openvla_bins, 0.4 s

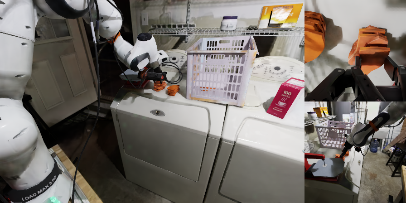R 37 -129 954, 21 47 86, -93 -16 32, 43. Camera 449, -4 -85 -52

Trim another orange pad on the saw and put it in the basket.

80 80 131 127 112 117 11
